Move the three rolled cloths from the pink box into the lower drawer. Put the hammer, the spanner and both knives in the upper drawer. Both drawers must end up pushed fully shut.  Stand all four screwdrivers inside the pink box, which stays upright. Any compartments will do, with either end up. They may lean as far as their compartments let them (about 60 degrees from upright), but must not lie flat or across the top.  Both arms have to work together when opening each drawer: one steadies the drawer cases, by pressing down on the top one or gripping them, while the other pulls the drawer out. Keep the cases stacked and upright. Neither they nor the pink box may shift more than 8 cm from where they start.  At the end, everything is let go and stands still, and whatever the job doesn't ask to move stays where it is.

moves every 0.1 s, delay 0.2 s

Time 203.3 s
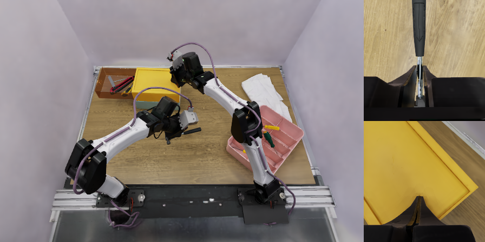C560 R489700424435548558567500575000 L500712354561576522529504404008

R502509498498500498500 L467477529505473495493
R503508498498500498500 L467477530506473495493
R503509499497500498500 L468477531506473495493
R503509499497500498500 L468475533507473495493
R503509498498500498500 L469473535508472495493
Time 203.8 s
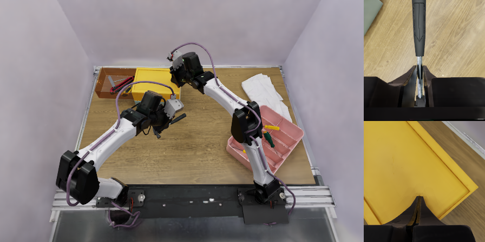C560 R489700424435548558567500575000 L486705362552574542557506418008

R502508498498500498500 L469469538509472495493
R502509498498500498500 L470464542510472495493
R503508499498500498500 L471461546512472494493
R503509499497500498500 L471462547512472494493
R503509498498500498500 L471468547511472495493
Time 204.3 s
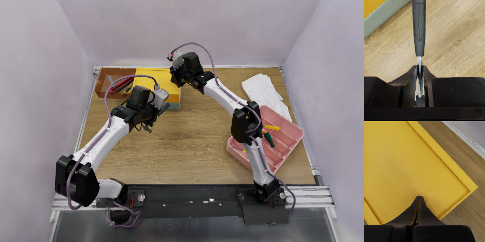C560 R489700424435548558567500575000 L472700370536574557579508440008

R503509498498500498500 L471472547510472496493
R502509498498500498500 L470473548510472496493
R503509498497500498500 L468473548510472496493
R503509498497500498500 L467472548510471496493
R503509498498500498500 L466473548511471496493
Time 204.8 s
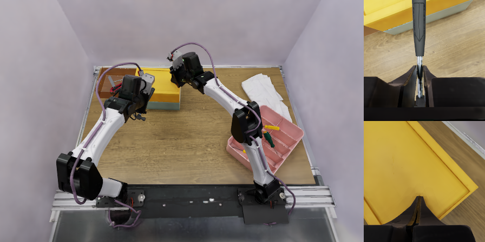C560 R489700424435548558567500575000 L460693382517570569594509467008

R503509498498500498500 L467474547511471496493
R502509498498500498500 L466477547511471497493
R503509498497500498500 L465478548511471497493
R503509498497500498500 L465480548511471497493
R503509499498500498500 L464481548511470497493
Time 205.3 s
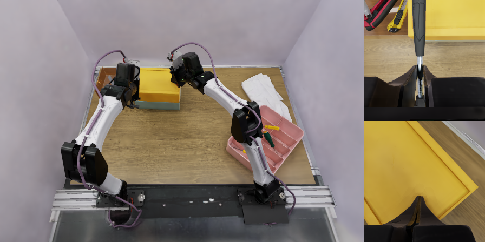C560 R489700424435548558567500575000 L448688395496568573599510497008

R503509498498500498500 L464483547511470498493
R502509498497500498500 L464484547511470498493
R502509498497500498500 L463487546512470499493
R503509498498500498500 L463488546512470499493
R503509498498500498500 L465491544512472499493
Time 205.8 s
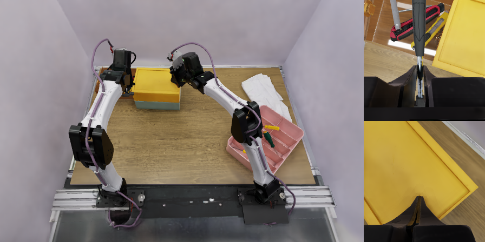C560 R489700424435548558567500575000 L437686409474566571596509528008

R503508498498500498500 L469492541512475499493
R503509498497500498500 L474493535511479499493
R503509498497500498500 L481492525510484500493
R503509498498500498500 L485494521510486500493
R502509498498500498500 L487496519509487501493
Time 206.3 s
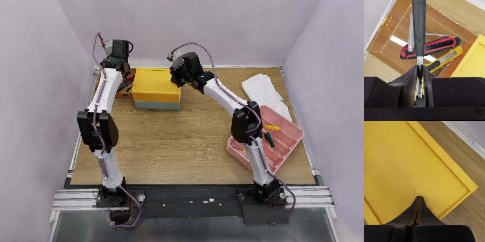C560 R489700424435548558567500575000 L427687421457563564586507551008

R503509498497500498500 L487497521509487501493
R503509498497500498500 L487499522509488501493
R503509499498500498500 L488499519509489501493
R502509498498500498500 L489498515509490501493
R503508498498500498500 L490497515510491501493
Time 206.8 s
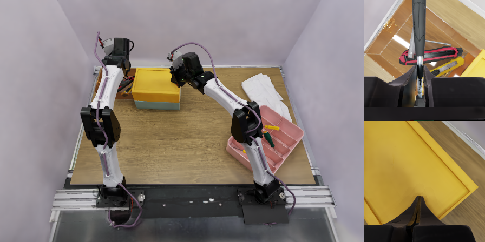C560 R489700424435548558567500575000 L425689424451563560581506559008

R503509498498500498500 L491497515510491501493
R503509499497500498500 L492498515509492501493
R503509498498500498500 L492498515509493501493
R503508498498500498500 L493498515508494502493
R502509498498500498500 L493496515509494502493
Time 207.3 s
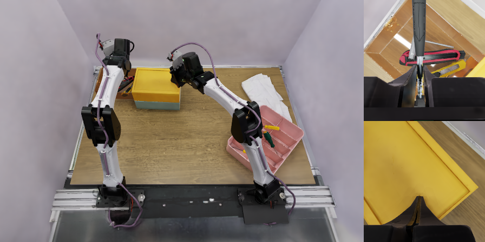C560 R489700424435548558567500575000 L424691424449563559578506562008

R503509498497500498500 L493496514509495502493
R503509498497500498500 L493496515509495502493
R503508499498500498500 L495496514508496501493
R502509498498500498500 L496498512506497501493
R502508498498500498500 L498498508505498500493
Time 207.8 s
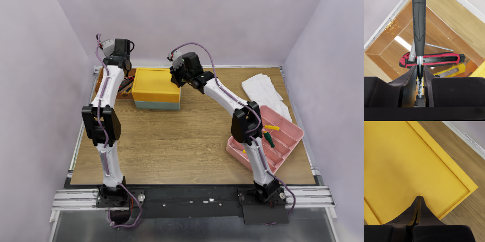C560 R489700424435548558567500575000 L423691425447561559576505564008

R503508498498500498500 L499496505504499500493
R503508499498500498500 L500495503
R503509499497500498500 L500496500
R503509498497500498500 L501498499
R503509498498500498500 L501498498
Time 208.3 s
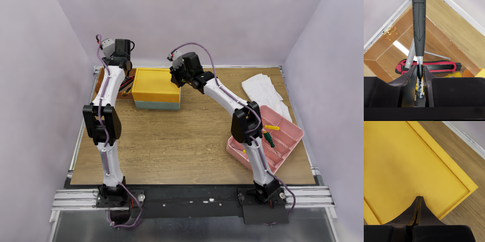C560 R489700424435548558567500575000 L422691428445557560575502567008

R502509498498500498500 L501499498
R502508498498500498500 L501499498
R503508498498500498500 L500499498
R503509499497500498500 L501499498
R503509499497500498500 L501498498
R503509498498500498500 L501498498
R502508498498500498500 L500498498
R502509498497500498500 L500502501501500500493
R503509498498500498500 L500506504502500500493
R503509499498500498500 L499516504
R503509498497500498500 L499520505
R503509498497500498500 L499520505503500499493
R503509498498500498500 L499515505504500499493
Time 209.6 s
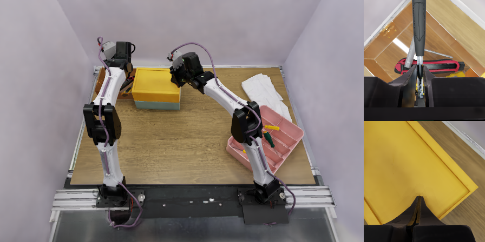C560 R489700424435548558567500575000 L422696428444559559575504567008

R503508498498500498500 L500505507506500499493
R502509498497500498500 L500503507507501499493
R503509498497500498500 L501502506506501499493
R503509498498500498500 L501499506506501499493
R503508498498500498500 L501492506506501499493
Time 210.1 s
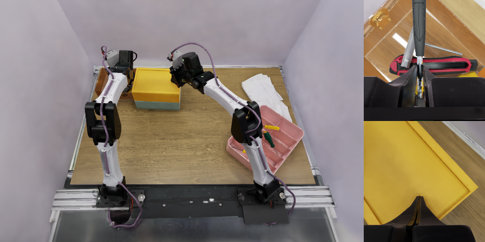C560 R489700424435548558567500575000 L421707427444560557574506567008

R502509498497500498500 L501489506506501499493
R503509498497500498500 L501487505505501499517
R503509498498500498500 L501486505505501499517
R503509498498500498500 L502486504505501499515
R502509498497500498500 L501487503504501500500
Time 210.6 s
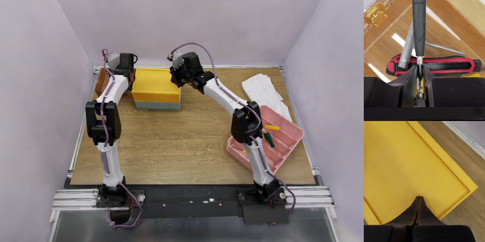C560 R489700424435548558567500575000 L421709427444560558574505567015

R503509498497500498500 L503485497502500500500
R503509498498500498500 L505484491499500500500
R503509498498500498500 L509478486
R502509498497500498500 L512472481497500500500
R503509498497500498500 L519464481497502499500
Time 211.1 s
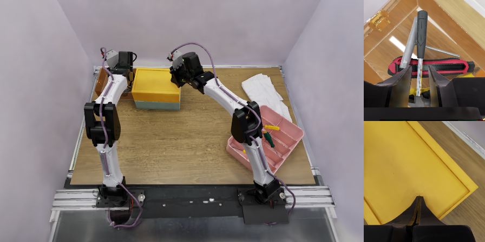C560 R489700424435548558567500575000 L421705427444558560574503567024

R503508498498500498500 L524457483498504498500
R503509498498500498500 L512457485498505495476
R502509498498500498500 L497464484497506493476
R503509498497500498500 L479479485495506492485
R503508498498500498500 L468491486493507491500
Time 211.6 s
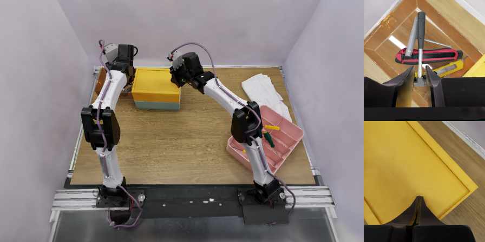C560 R489700424435548558567500575000 L426691423448559562576500565008

R503509499498500498500 L462499490492508492500
R502509498498500498500 L464503494492510491500
R503509498497500498500 L469506498493511491500
R503509498497500498500 L472510502493512491500
R503509499497500498500 L473521505492512491500
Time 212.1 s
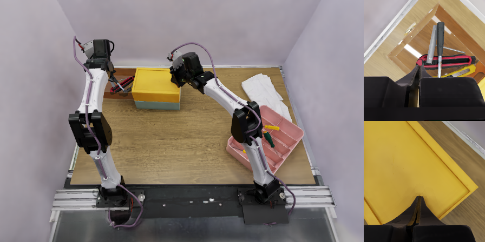C560 R489700424435548558567500575000 L410686419455565561577494564000

R502508498498500498500 L474533507491512491500
R502509498498500498500 L475546509489511490500
R502509498498500498500 L476551509489511490500
R503509499497500498500 L487540509491509492500
R503509498498500498500 L491537507493509493500
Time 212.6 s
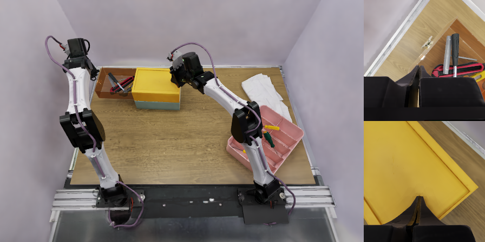C560 R489700424435548558567500575000 L395688419464570561580489560000

R503509498498500498500 L495533507494509493500
R502509498498500498500 L495533508494508493500
R503509499497500498500 L497530508495507494500
R503509499498500498500 L498533505494506495500
R503509498498500498500 L503531503494506495500
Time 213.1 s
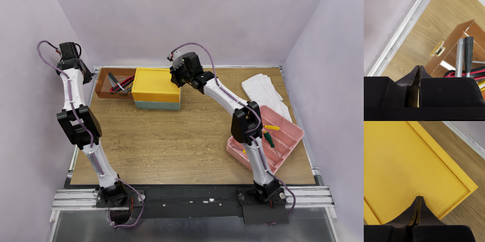C560 R489700424435548558567500575000 L388696421471575560581486556000

R502508498498500498500 L505531503494506495500
R503509498497500498500 L505534503494505495500
R503509498497500498500 L504535503494505495500
R503508499498500498500 L504535502494504496500
R502509498498500498500 L505536502494504496500
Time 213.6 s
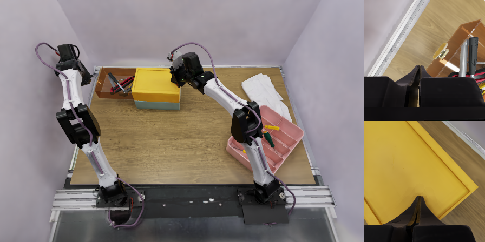C560 R489700424435548558567500575000 L387699421474576559582485555000

R502509498498500498500 L505537502494504496500
R503508498498500498500 L505534503495504497500
R503509499497500498500 L505530504496504497500
R503509499498500498500 L505527504496504497500
R503509498498500498500 L505524504496504497500
